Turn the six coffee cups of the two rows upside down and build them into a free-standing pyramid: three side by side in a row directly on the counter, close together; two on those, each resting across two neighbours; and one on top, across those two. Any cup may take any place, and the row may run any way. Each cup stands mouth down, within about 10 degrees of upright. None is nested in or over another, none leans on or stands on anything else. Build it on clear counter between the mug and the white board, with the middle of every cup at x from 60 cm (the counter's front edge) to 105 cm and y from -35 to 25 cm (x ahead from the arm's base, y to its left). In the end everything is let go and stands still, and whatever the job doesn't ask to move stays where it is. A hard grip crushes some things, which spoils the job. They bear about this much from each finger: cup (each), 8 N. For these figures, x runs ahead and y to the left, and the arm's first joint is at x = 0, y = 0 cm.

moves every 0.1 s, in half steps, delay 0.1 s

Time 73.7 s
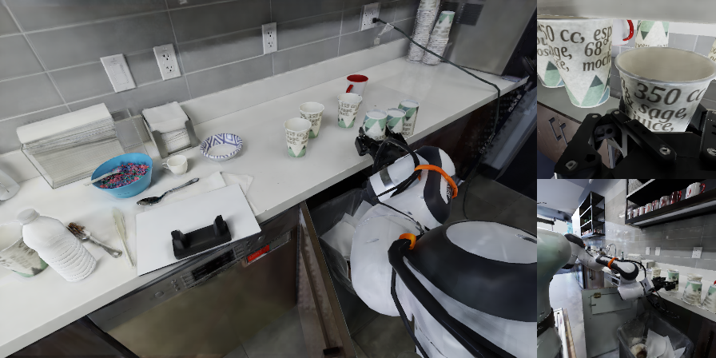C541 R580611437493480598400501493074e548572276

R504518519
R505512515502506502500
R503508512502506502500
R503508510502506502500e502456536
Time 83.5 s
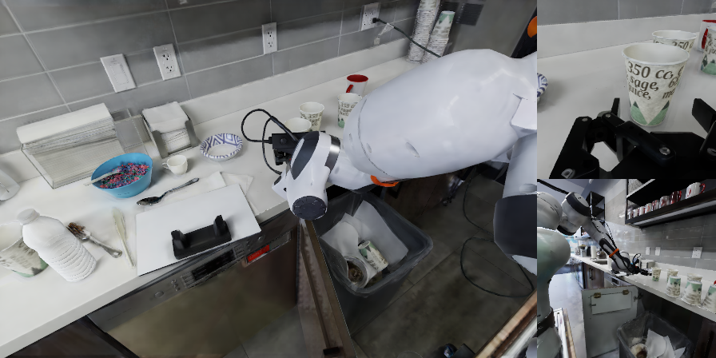C541 R519617426503523597600500497088e560527289

hold
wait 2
R504504517
R506512537
R506518557
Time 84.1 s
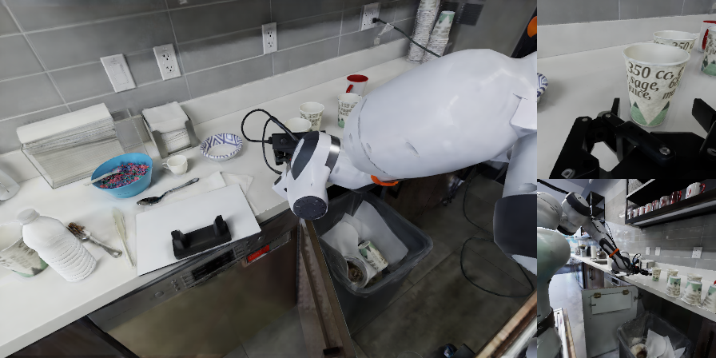C541 R519617427502522597600499498088e560527290

R501526570
R495528556
R489528549
R486526543
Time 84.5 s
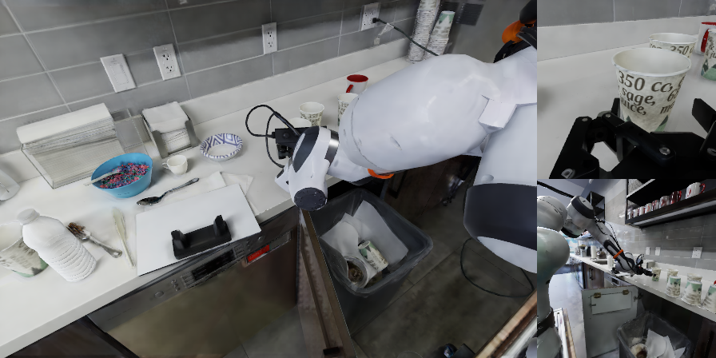C541 R521618435504521598600499496088e559530295

R485524535
R485522531
R486520521
R486518515
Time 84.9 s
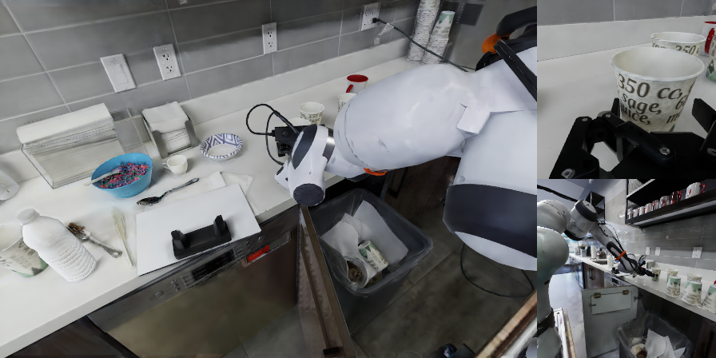C541 R521620440504521598600499496088e559533298

R487516509
R489514505494498501500
R489514505494498501500
R492514503494498501500
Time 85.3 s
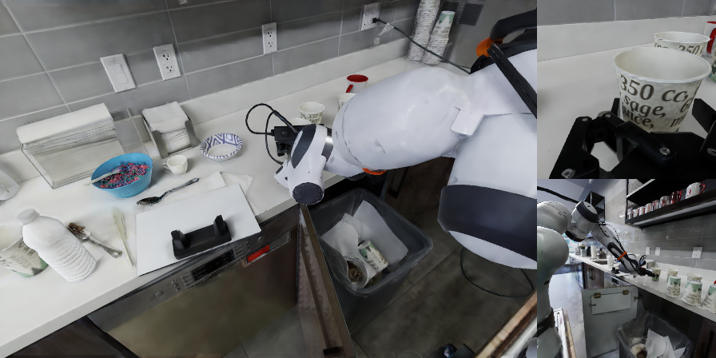C541 R521620441504521598600499497088e558534299

R494512503496498502487
R496510504498500500487
R498506502500500500489
hold
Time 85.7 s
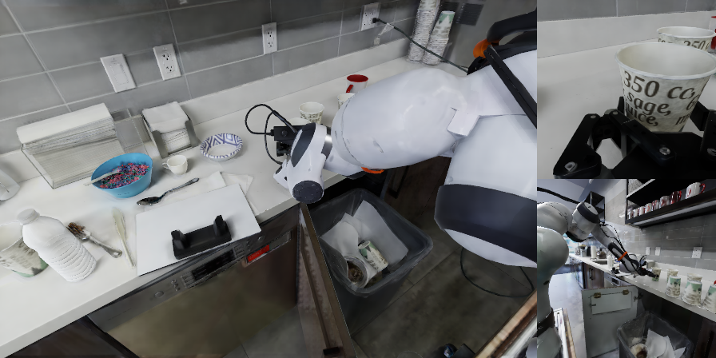C541 R520622441502523597600500498076e558535300

hold
hold
hold
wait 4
R502476498
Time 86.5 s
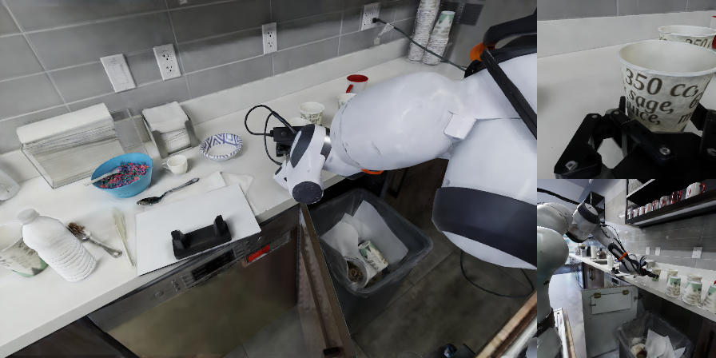C541 R519622442502523597600500498075e558535300

R502454498
R500454498
R501462494
R501476490
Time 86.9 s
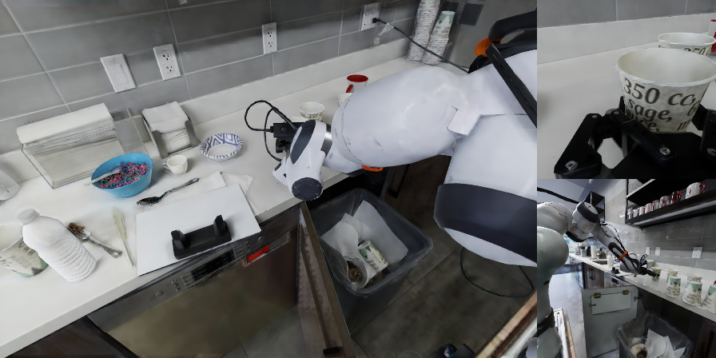C541 R519619443502522598600501497075e558535300

R503486488
R505490488496500496500
R505492488
R509494489
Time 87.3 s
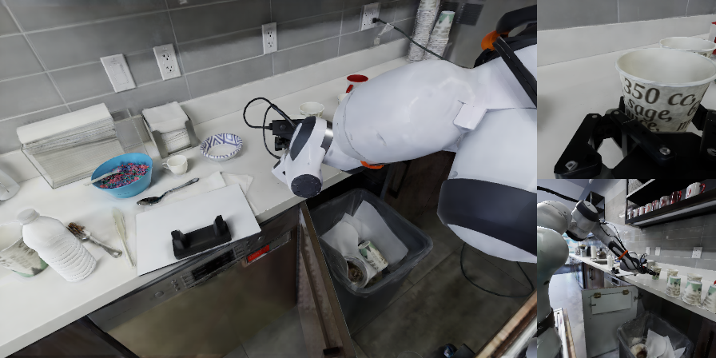C541 R519617443502522598600501498075e559533300

R509496491
R507498495
R504500496
hold
